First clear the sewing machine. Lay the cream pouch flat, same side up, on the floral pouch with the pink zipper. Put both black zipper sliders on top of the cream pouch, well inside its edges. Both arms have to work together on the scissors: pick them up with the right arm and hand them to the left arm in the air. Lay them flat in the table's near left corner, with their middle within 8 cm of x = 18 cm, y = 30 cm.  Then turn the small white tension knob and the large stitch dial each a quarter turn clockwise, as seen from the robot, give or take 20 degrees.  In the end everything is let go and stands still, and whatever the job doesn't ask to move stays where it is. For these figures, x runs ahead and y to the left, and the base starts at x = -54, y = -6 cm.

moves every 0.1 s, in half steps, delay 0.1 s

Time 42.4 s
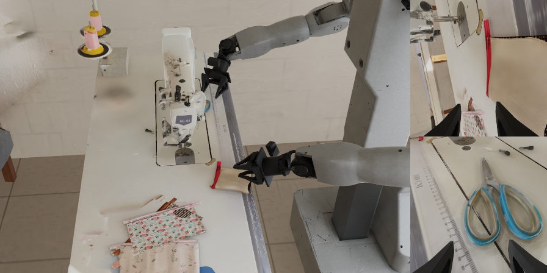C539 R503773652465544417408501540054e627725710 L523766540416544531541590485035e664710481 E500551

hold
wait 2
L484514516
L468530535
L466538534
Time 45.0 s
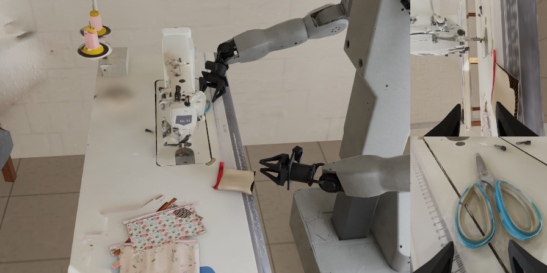C539 R501777650464544418409501541054e625726707 L543769547407507535506600496035e679713487 E500551

R488502481 L487546507507500509500
R492502485 L474526501505498509500
R495502487 L466504494501498506500
R499504490 L470498497
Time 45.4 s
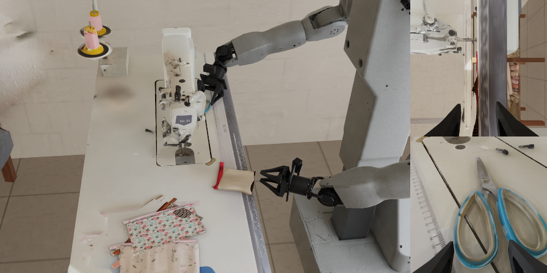C539 R499777647463544418409501541054e623727705 L543779548406501535501600500035e678718494 E500551

R499504492 L476498497
R497504494 L478498498
R497502494 L482500500
R497502494 L482500500
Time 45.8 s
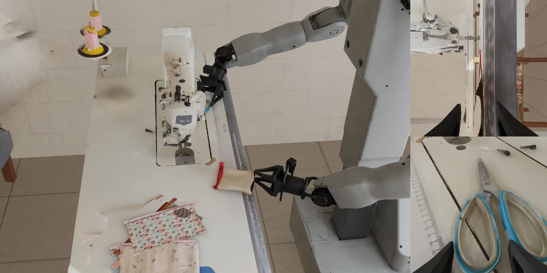C539 R498777645463544418409501541054e623728704 L538778548406500535500600500035e675720495 E500551

R499502494 L482500500
R499502494 L484500498
R498502496 L490498499
R500502496 L496500500
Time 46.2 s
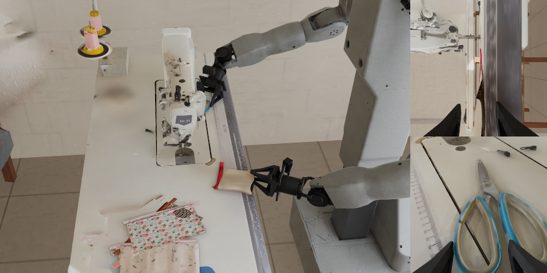C539 R498777644463544418409501541054e623728704 L535778548406500535499600500035e673721496 E500551

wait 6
R501502494
R503502488
R504502484
R506504485
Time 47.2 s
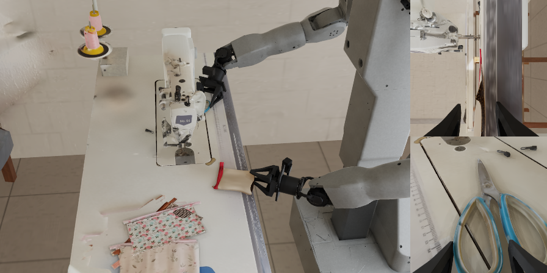C539 R498777643463544418409501541054e623728703 L535778548406500535500600500035e673721496 E500551

R505504493
R504504498
R502502500
R502502500
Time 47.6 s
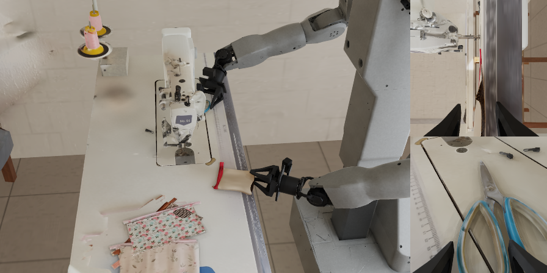C539 R498777642463544418409501541054e623728702 L535778548406500535500600500035e673721496 E500551

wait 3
R502502500500500500475 L500500500500500500465
R502500500500500500475 L500500500500500500465
R498500500500502500484 L500500500500500500480
R498500502500502500484
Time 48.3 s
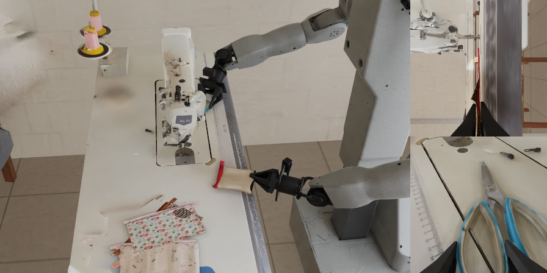C539 R498777642463544418409500541046e623728702 L535778548406500535500600500005e673721496 E500551

R498498502500500500484
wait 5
R503480508 L503474492
R508458515 L504448482
R518452500499498508490 L498442462500498500495
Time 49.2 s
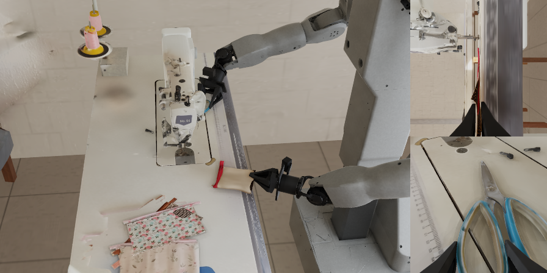C539 R499776642463545418409501542046e623728703 L535776548406500535501600501006e673720495 E500551

R526464485501498512490 L493462439496496496495
R534482464503496512490 L486482432495496493495
R540494448503496512490 L485490434497496494495
R534492448500496514490 L481490433497496494495
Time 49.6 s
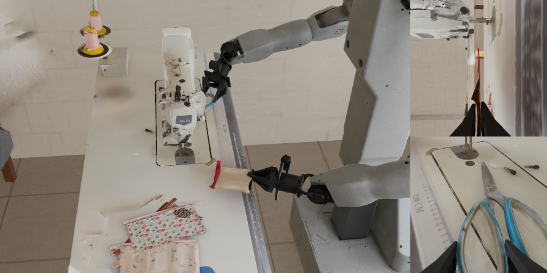C539 R503769639461543419409493540046e629728706 L532768537405503533503600499006e674715488 E500551

R530488447500496514490 L477490435497496492495
R528488449502496514490 L471490436497496494495
R526484447500496514490 L463486437496496496495
R524484446500496514490 L454488442497496494495
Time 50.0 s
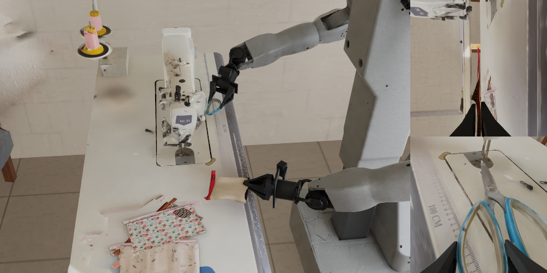C539 R509768629459542419409483538046e634729704 L527766526405508530508600499006e672712484 E500551

R524484446500496514490 L452490446497496494495
R524484446500496516490 L445488451497494494495
R524482446500498516490 L441490455497494494495
R524484444500498514490 L436490463498496496495
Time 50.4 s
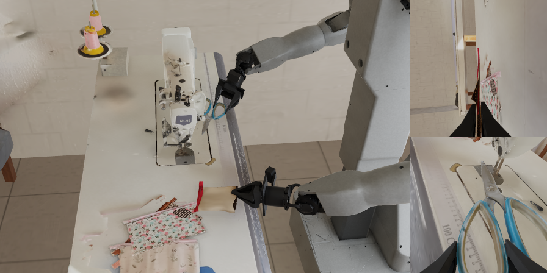C539 R513766619457539419410473535046e637731702 L518765516405514527514599497006e666711483 E500551

R524482444500496514490 L433490466498496496495
R522482446500496514490 L430492474498494496495
R520480448500496514490 L430492478498494496495
R520480446500496514490 L430492480498496496495
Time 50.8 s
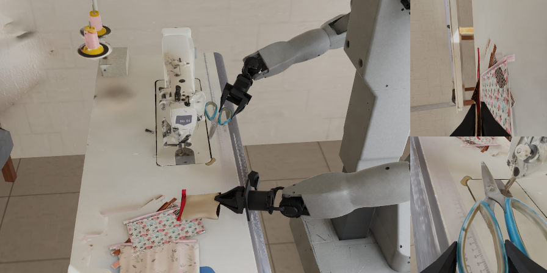C539 R518764608455536418412464532046e640732699 L505764508404519523518598496006e657713484 E500551

R522480446500496516490 L432494482500496496495
R522480444500498516490 L432496482498496496495
R522482448500498514490 L433496484498496496495
R514486465499498508490 L457494491
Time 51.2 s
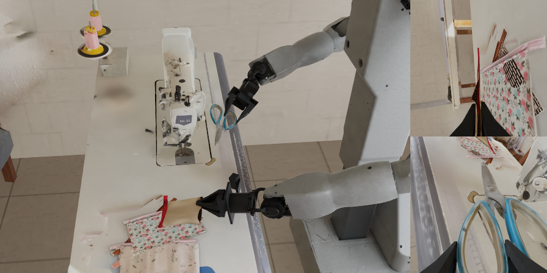C539 R522761598453534418416454529046e642733696 L492764504405523520522597495006e646715487 E500551

R511486471499498508490 L463498492500498498495
R507486473501498510490 L465508492
R512486469499498508490 L467514492498498496495
R509488475497498506490 L476502499
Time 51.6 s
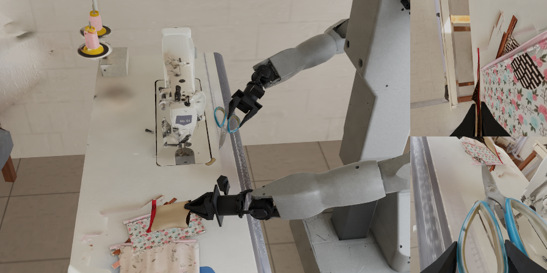C539 R525760593453532418418450528046e643734694 L484765501405525518524597496006e639716489 E500551

R506486481499500506490 L484504500
R504488482499500506490 L490510501
R504488482499498506490 L492514501
R506490481 L494512501
